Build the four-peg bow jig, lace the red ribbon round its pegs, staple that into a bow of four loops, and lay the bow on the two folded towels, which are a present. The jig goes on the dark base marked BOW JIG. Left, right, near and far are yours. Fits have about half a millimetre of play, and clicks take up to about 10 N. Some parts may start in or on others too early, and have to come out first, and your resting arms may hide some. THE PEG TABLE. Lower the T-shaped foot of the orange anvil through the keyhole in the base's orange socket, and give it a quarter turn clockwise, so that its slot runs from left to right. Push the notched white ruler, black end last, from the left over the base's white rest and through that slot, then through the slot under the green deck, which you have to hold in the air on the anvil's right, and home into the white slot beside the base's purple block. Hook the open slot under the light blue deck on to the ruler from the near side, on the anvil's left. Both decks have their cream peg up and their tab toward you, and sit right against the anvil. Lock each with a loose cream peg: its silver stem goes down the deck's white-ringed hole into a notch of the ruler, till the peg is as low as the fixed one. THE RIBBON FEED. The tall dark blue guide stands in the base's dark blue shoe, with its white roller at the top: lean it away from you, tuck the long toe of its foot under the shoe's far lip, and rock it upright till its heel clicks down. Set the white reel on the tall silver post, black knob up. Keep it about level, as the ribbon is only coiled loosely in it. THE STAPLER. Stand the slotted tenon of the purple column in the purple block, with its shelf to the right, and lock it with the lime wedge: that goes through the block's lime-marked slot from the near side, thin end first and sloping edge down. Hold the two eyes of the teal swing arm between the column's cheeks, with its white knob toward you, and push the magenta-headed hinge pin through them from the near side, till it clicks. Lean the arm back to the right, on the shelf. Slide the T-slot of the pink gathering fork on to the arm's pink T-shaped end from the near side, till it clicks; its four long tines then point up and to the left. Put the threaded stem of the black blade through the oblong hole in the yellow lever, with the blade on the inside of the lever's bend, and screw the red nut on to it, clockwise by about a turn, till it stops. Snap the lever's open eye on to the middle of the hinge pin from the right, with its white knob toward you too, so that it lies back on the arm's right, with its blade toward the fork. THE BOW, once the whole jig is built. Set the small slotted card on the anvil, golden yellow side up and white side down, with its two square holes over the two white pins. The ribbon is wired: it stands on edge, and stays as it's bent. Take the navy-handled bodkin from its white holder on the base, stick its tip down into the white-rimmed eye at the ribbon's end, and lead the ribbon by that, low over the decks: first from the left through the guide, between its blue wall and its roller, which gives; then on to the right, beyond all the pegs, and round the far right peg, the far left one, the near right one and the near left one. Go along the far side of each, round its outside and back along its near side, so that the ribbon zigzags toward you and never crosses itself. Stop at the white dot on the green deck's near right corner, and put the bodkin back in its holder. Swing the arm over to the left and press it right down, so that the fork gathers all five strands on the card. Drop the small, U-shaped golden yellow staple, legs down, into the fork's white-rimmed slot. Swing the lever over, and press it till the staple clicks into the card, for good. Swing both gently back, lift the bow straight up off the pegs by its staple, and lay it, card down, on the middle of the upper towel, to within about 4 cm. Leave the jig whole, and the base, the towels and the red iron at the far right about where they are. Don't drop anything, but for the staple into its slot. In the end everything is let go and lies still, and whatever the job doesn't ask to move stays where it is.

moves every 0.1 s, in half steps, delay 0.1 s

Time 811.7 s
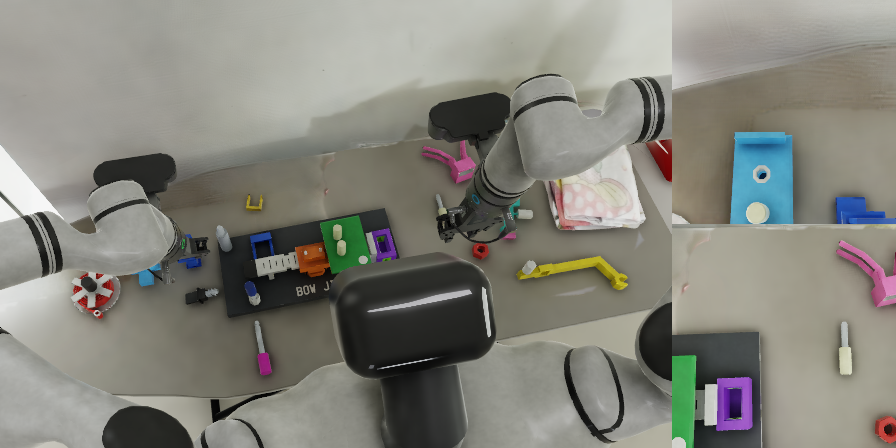C561 R547685351496598517597500523029e603597342 L444704352494594534598500519028e411604295

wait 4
L502474499
L501450497
L522428490496500500490
L538428473487500499490
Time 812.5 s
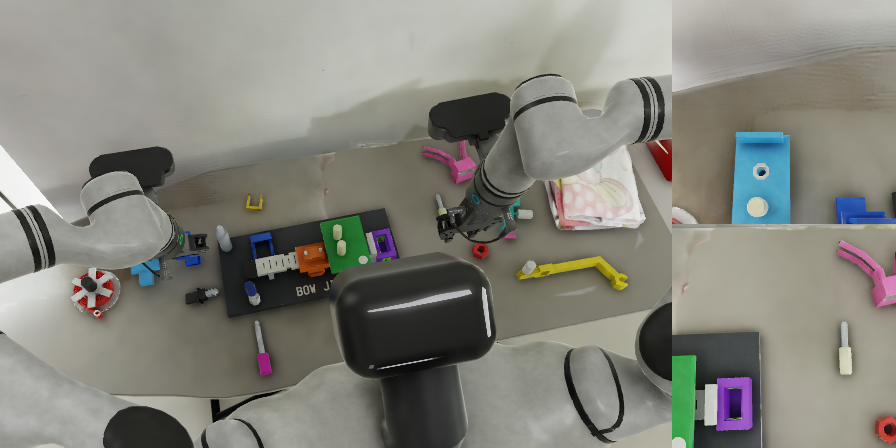C561 R547685351496598517597500523029e603597342 L444700351494594533598499519028e411600294

L558442473483502496490
L560460476483500496490
L559472481483500496490
L563482503481500495490
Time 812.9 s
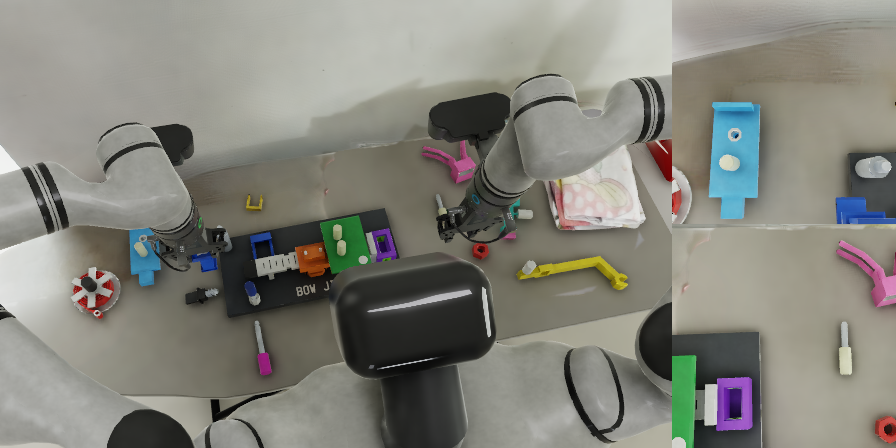C561 R547685351496598517597500523029e603597342 L454689345496598522598500521028e416593299

L567490523478500494490
L565494524480502494490
L552508525483504496490
L538518532486502497490
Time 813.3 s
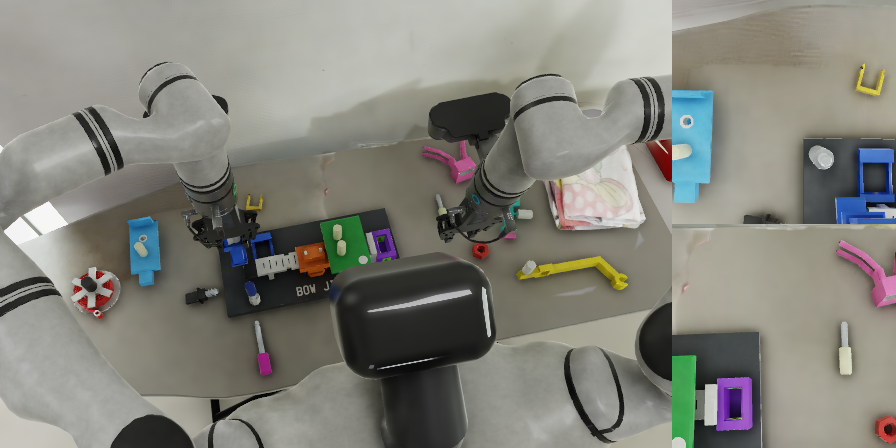C561 R547685351496598517597500523029e603597342 L465687347499600507598499522028e425595310

L532520530488502497490
L527516523490500498490
L522512515493500499490
L512514508
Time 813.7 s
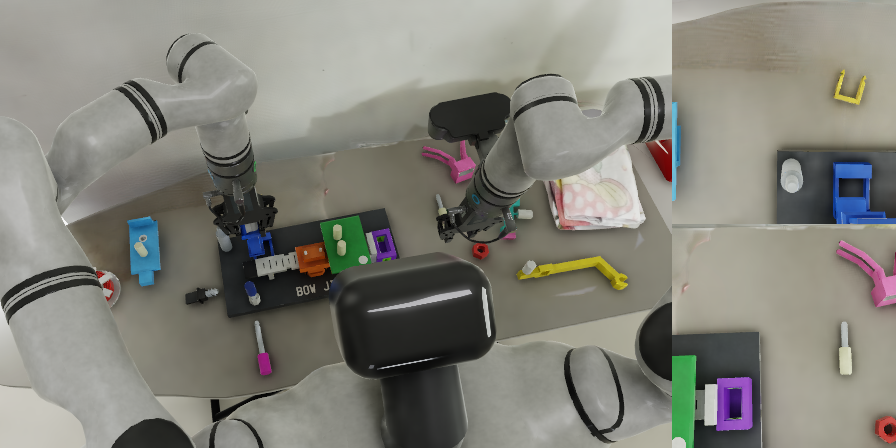C561 R547685351496598517597500523029e603597342 L471690354501600498597500522028e435601317

L506516504
L502516504
L502514504
L500514504
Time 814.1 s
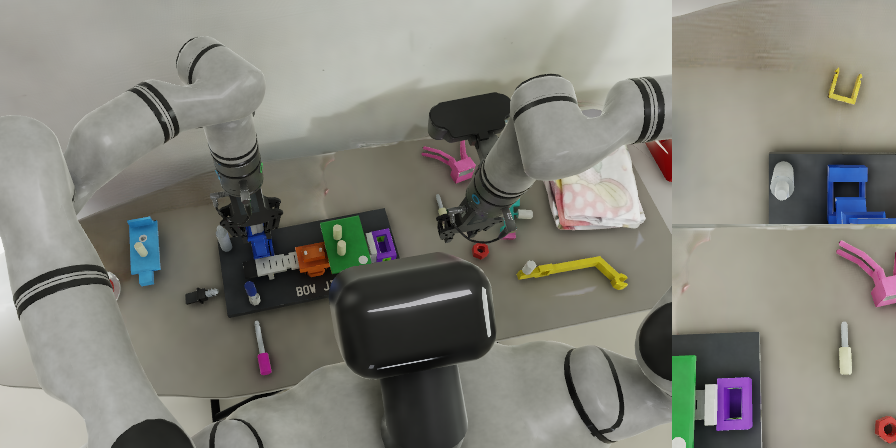C561 R547685351496598517597500523029e603597342 L472693354501600497598500522028e437603319

L502514504
L500514504
L500510500
hold
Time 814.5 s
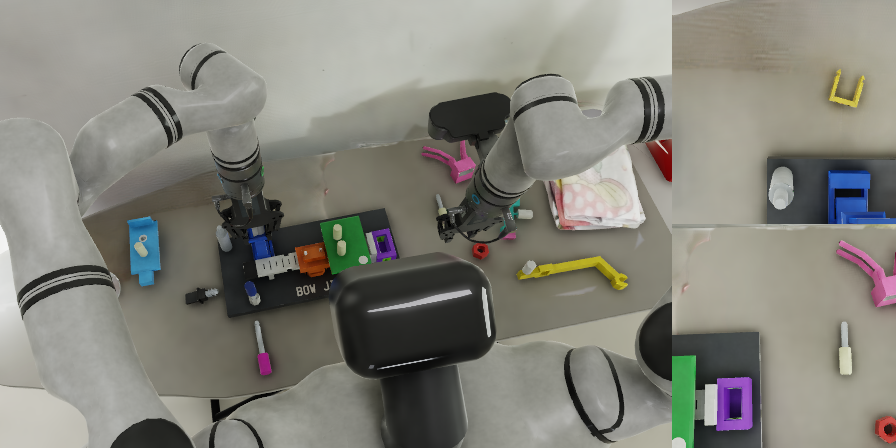C561 R547685351496598517597500523029e603597342 L472696355501600497598500522028e437604319

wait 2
L502502504
L501506508502502499490
L501514506
L499518503
